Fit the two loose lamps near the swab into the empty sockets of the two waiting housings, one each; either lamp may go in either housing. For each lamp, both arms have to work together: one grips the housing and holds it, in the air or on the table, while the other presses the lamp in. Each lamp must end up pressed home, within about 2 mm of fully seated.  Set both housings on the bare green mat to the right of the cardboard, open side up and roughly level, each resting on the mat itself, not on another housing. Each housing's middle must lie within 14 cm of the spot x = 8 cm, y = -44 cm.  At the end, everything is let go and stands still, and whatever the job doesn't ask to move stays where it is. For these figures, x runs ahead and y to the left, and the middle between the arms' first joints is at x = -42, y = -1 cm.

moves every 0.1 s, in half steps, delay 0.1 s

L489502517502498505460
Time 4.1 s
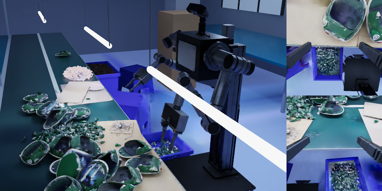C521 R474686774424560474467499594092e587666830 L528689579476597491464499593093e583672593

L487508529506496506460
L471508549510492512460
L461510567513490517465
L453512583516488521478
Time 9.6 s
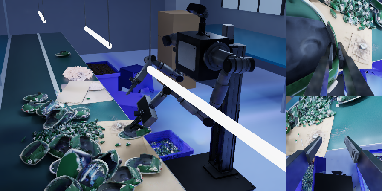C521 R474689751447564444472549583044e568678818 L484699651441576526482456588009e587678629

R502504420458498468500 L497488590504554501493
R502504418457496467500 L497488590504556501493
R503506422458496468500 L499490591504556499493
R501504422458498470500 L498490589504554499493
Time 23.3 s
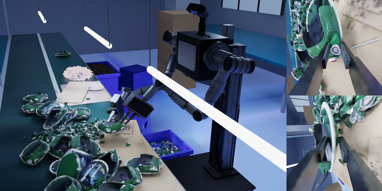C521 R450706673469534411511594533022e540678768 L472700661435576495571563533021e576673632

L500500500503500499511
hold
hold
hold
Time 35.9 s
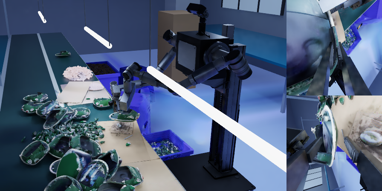C521 R464699696517529406494596529043e518675786 L479696697499587550529452583007e541633625

R504504484498500499460
R501500496498500499460
R500500500500500500468
R500500500500500500481
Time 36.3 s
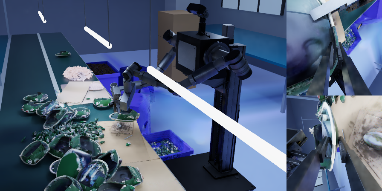C521 R465700693517529406494596528019e518675784 L479696697499587550529452583007e541633625

R500500500500500500482
R500500500500500500482
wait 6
L500500500500500500532
L500500500500500500532
L499500502502500501523
L500500500500500500510
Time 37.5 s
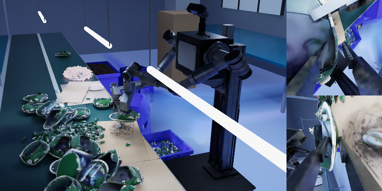C521 R465701693517529406493596528019e518675784 L479695697499586550529452583032e541633625

hold
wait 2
L501484492
L501466481
L500454466498492499500
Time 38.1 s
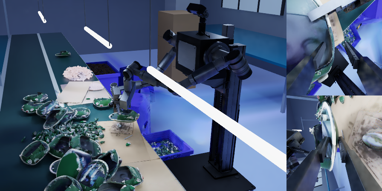C521 R464701693517529406493596528019e518675784 L479693697499586550530452583037e540633624

L501450449494482498500
L504466437489464494500
L507486428484448490500
L509492429482446491500
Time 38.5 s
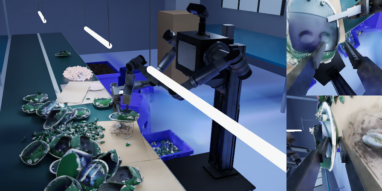C521 R464701693517529406493596528019e518675784 L478683688493588547514454588037e541634616

L508492426482444491500
L508492426483444489500
L508492426483444489500e506510502
L508496426482444491500e505512510
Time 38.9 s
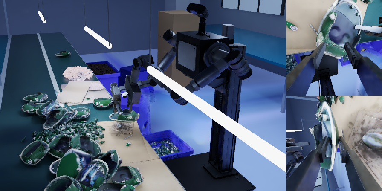C521 R464701693517529406493596528019e518675784 L481682670484595527466469589037e543638610

L509500429483442489500
L510534431483446489500
L507568433483448489500
L510590438484452490500
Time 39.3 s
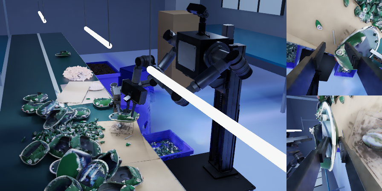C521 R464701693517529406493596528019e518675784 L482686655483598508430482570037e545641611

L509598441486454493500
L506594453489464494500e523540519
L503586467491476495500e522534523
L502568482495488496500
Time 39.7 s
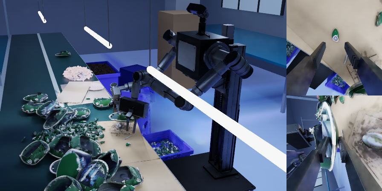C521 R464701693517529406493596528019e518675784 L483704643488599494413492548037e549648612

L498548495
L498524499
L499504497
hold
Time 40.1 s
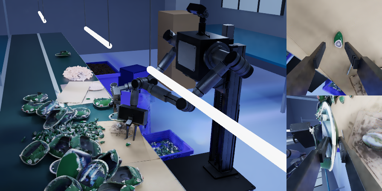C521 R464701693517529406493596528019e518675784 L483714641490599492410494543037e551651614

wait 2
L495514502
L489526502500498500500
L489530500
L491530501
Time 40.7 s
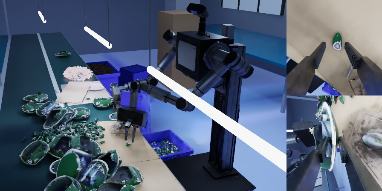C521 R464701693517529406493596528019e518675784 L482718641490599492410494542037e550651615

L496526501
L498522499e507510515
L500514500500498500494e507510515
L502508501501498498494
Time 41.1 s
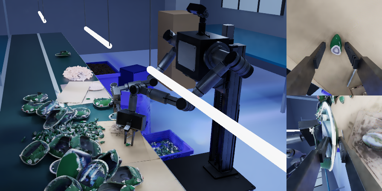C521 R464701693517529406493596528019e518675784 L481722641490599492410494543037e551652617

L502504501500500500488
L499502502500500500488
L500502500500500500488
L498500499502500501488
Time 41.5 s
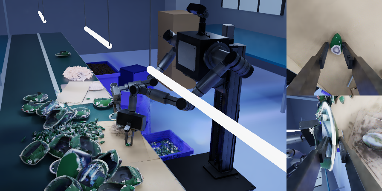C521 R464701693517529406493596528019e518675784 L481723641490599491410495543026e551652618

L499502502502500501488
L500500500500500500489
L500500500500500500494
L500500500500500500494
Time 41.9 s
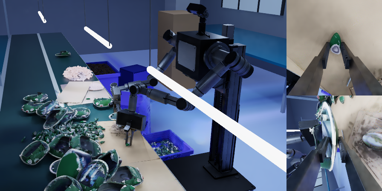C521 R464701693517529406493596528019e518675784 L480723642490599492410494543021e551652618

L500498500500500500494
L499496502500500500504
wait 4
L500480500
L501462498
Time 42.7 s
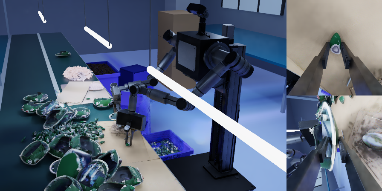C521 R464701693517529406493596528019e518675784 L481723642490599492410494543021e551652618

R497502497500502500490 L498442499
R496502494500504500490 L498428499
R496502492503506499490 L500424506493514502500
R495502490503506499490 L502424511489526502500
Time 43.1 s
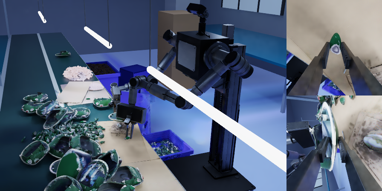C521 R464700692515529406494596529019e519675783 L481710641490599491410495544021e549649617

R493502489500506500490 L502444518484540503500
R492502487500508500490 L503464522480550501500
R490504486502510501490 L504478523476552502500e499500527
R489504483502512501490 L504482525476554502500e505510532
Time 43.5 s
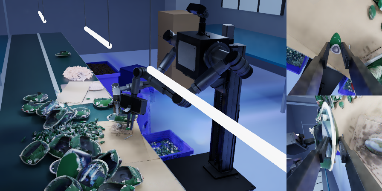C521 R462701690510530405496595530019e522676782 L481700645484597482428501570021e546645619

R488504481500514500490 L505486527476556502500
R488506481500514500490 L504490525476556502500
R489506479503514499490 L504490525476556502500
R487504476503514499490 L504488525476556502500e515522518
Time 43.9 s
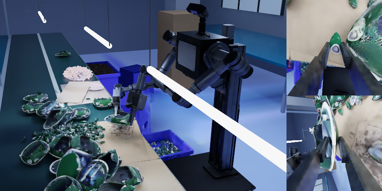C521 R459702686500531405499595531019e526677780 L483696652473593474464515592021e547646623

R485506476502516501490 L504488525475556504500e526538529
R485506477502518501490 L505490527478554503500
R485506476502516501490 L505490527478554503500
R487506476502514501490 L506490525476554502500e551554540
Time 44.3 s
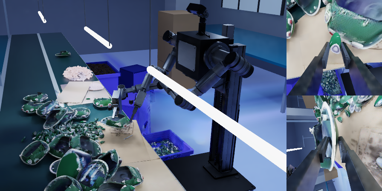C521 R456703681488532406503595532019e531678776 L483694656460587471503533594021e552653627

R489504479501514498490 L507490528476554502500e555554541
R488504481501514498490 L509494529478554503500
R489504483502512501490 L506492525478554503500
R490504486502510501490 L504492525478554503500
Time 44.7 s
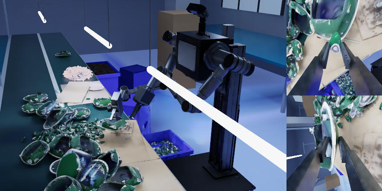C521 R453704677479533408507594533019e535678772 L484691662447581475540550577021e562662634

R490504486500510500490 L499494521478552503500e546534515
R492502487500510500490 L496500518478548501500e537526505
R495502490502508501490 L481512506483540500500
R495502492 L467522492487534502500
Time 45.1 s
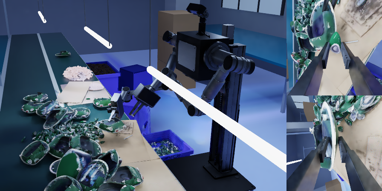C521 R451705674473534410509594532019e538678770 L484690667438577484562560551021e569668636

R495502492500504500490 L468522484493518502500e515512488
R496502494500506500490 L469520480e521512514
R499500496 L484514490
hold
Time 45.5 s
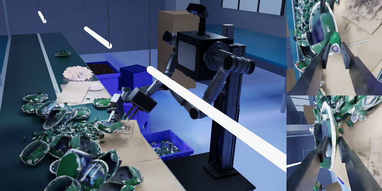C521 R450705672469534411510594533019e539678768 L477695664436576488568564537021e572670632

hold
hold
L492508493500496500500
L485518488500494500500
L483516488e514504526
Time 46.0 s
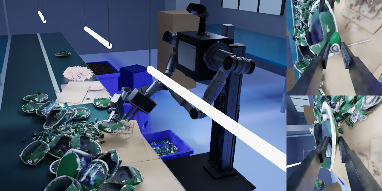C521 R450705672469534411510594533019e540678768 L476697663436576487567563538021e572670633

L484512490500496500500e518504532
L489512494
L489508494
L488508491
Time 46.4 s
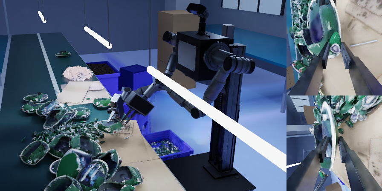C521 R450705672469534411510594533019e540678768 L473699661436576486566563540021e574671636

L488508491e511502517
L493506495e512502519
hold
hold
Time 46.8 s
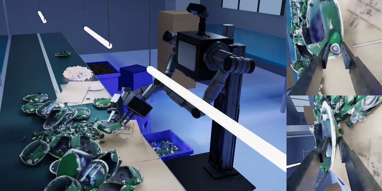C521 R450705672468534411510594533019e540678768 L471701659436576486566563540021e575671638

hold
L500498500500500500514
L500500500500500500511
L500500500500500500505
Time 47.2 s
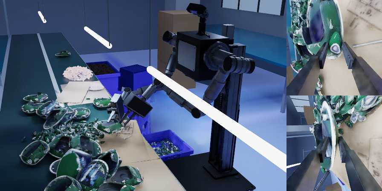C521 R450705672468534411510594533019e540678768 L471700659436576486566563540027e575671638

hold
hold
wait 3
L512486502
L524472504
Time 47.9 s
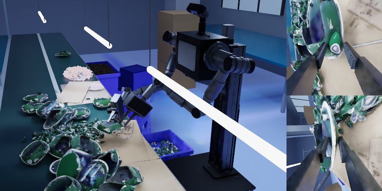C521 R450705672469534411510594533019e540678768 L471700659436576486566563540032e575671638

L525470507
L525472507
L514484503e512502519
L504496501e509502516
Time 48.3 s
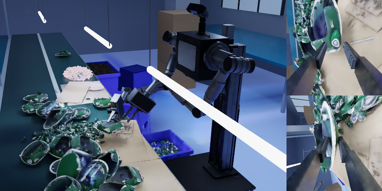C521 R450705672469534411510594533019e540678768 L476695660436576485566563540032e576671640

hold
hold
hold
R499500519500502500490
R499498538500506500490
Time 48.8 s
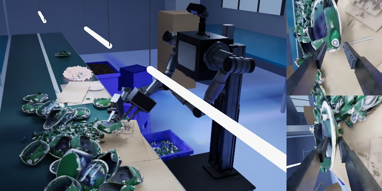C521 R450705673468534411510594532019e541678769 L476694661436576486566563540032e577671642

R500498564500510500490
R500502583500512500490
R499500602500516500490
R500498611500518500490
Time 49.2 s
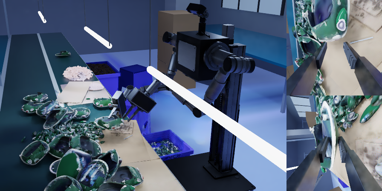C521 R450704687462533414512594531019e547680775 L476694661436576486566563540032e577671642

R501500615500518500490
R499500614500518500490
R499500614500518500490
R501500615500518500490
